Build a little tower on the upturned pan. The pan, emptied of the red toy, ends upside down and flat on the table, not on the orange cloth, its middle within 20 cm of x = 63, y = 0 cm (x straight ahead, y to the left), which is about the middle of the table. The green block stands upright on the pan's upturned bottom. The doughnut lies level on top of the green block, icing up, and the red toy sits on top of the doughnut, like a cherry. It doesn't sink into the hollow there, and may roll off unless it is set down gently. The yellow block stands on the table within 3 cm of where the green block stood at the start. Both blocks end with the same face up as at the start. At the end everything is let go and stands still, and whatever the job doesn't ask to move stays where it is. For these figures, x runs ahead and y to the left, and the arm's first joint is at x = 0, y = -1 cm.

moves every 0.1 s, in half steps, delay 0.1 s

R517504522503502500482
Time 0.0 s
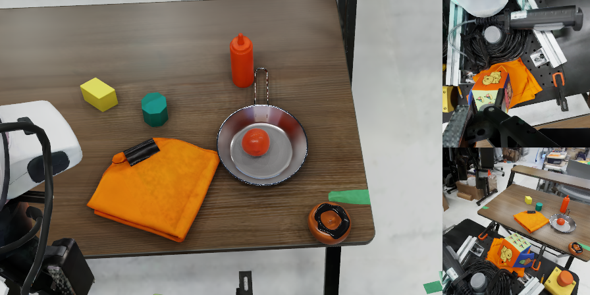C562 R454661291506596471403513521088e473557200

R534508544506502501482
R554510567508504501485
R568512581508504501495
R571512589508504501500
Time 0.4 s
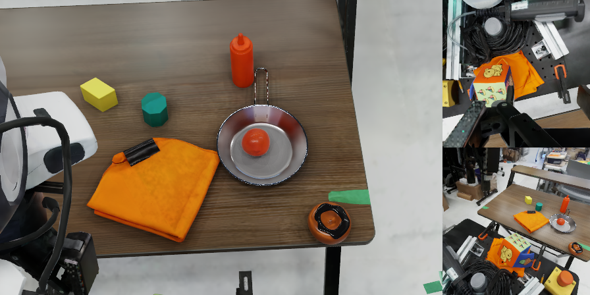C562 R458662297505597475404511524070e473556203

R555510571
R553510572506502501500
R556510576507500499500
R565510584508502501500
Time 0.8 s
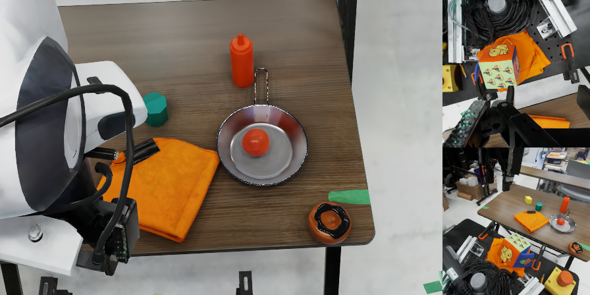C562 R467664308504598479404510526070e473554211

R555508568506500501500
R557510570506502501500
R560510575507502499500
R566510583510502500500
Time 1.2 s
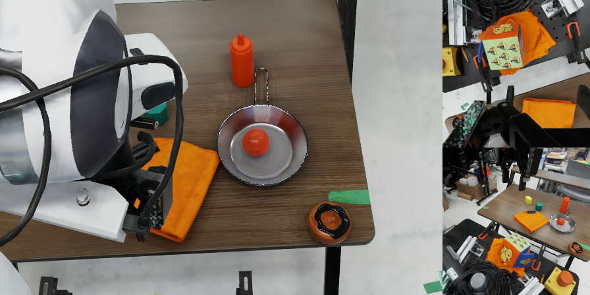C562 R474666317503598482405508529070e473552219

R557508567507500499500
R558510569507500499500
R560510575507500499500
R568512584510502500500
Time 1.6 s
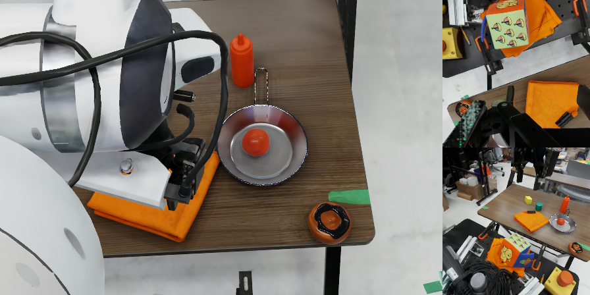C562 R481667326502599486405506530070e475552226

R558510569507502499500
R559512570507502499500
R562512574507500499500
R568512581509500498500
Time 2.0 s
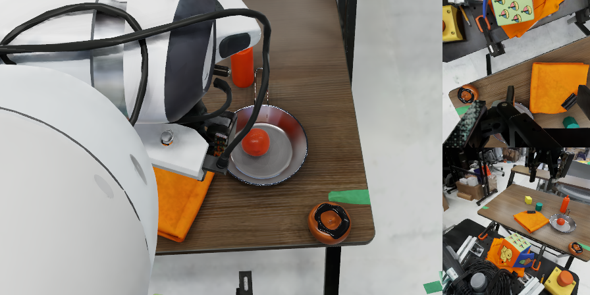C562 R487669335501599489405504532070e476552233

R558510569507500499500
R559510570507500499500
R563512575507500499500
R567510580509502498500
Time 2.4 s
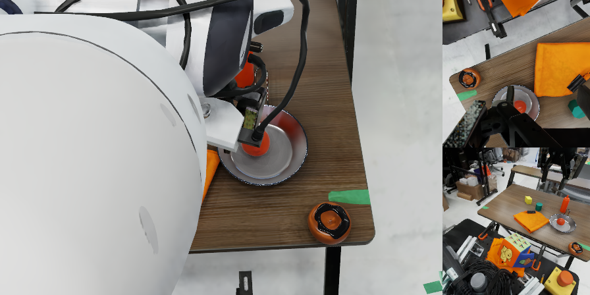C562 R496670345500600493406502534070e479553242

R558510569507502499500
R553510562507500499500
R546510556
R542506551506500498500
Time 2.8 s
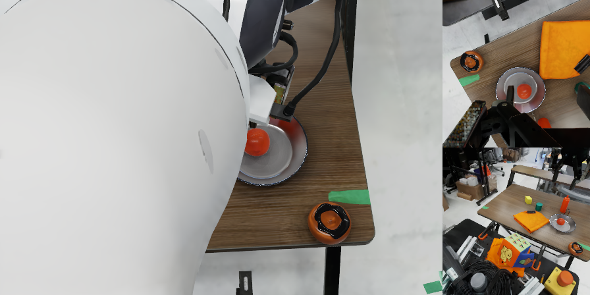C562 R502672352500600496406501535070e481555248

R537504545
R533504540504500499500
R530504532
R528502529504500499500
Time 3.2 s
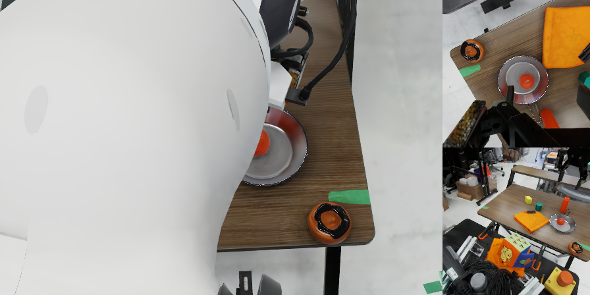C562 R505673357500600497407501536070e482556253

R525502526
R524502524
R524502524506498501500
R522500521
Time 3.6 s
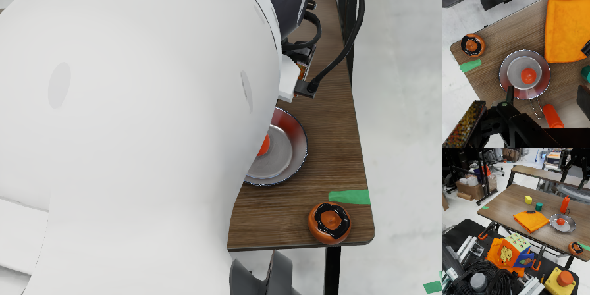C562 R507673360500600498407501536070e483557255

R518500517
R513500513
R510498510
R509498508
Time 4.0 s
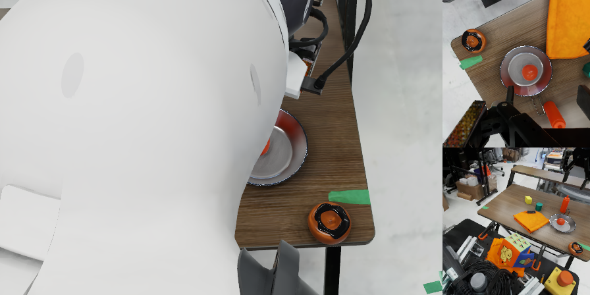C562 R508673361501600499407501536070e484557256

R508498507
R504500505
hold
hold
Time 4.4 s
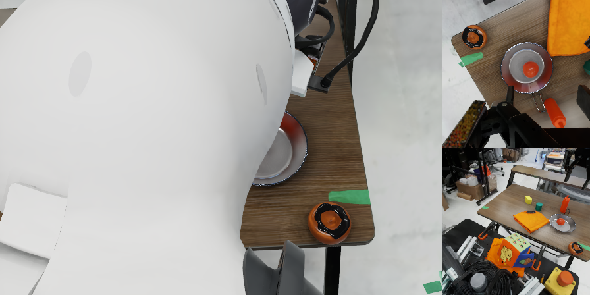C562 R510673362500600500407500536070e484557256

hold
hold
hold
R501524504500492500493
R503550510500484500493
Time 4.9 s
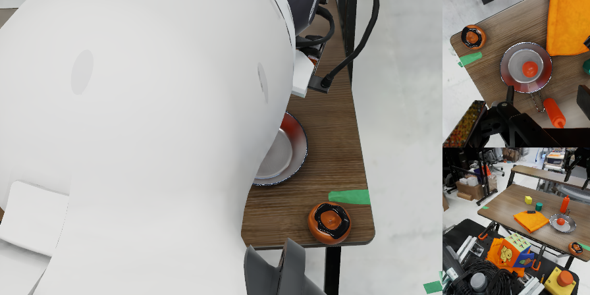C562 R510674362500600500406500534065e484558258

R505578516500476500494
R506596521500472500500
R506604521497468500500
R504576515497476500500
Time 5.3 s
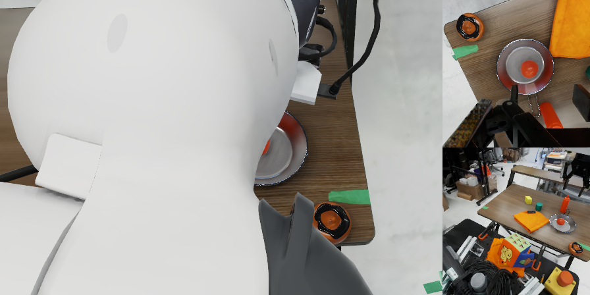C562 R510687365500600500402500521061e486561264

R506572518500476500500
R507570522500474500500
R507580525500470500500
R505564519500478500500
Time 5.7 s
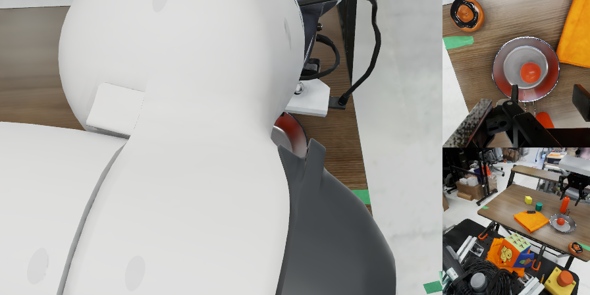C562 R511696366500600500400500510061e488565271

R504570522500476500500
R504574525499474498500
R505584526500470497500
R506590524500472497500
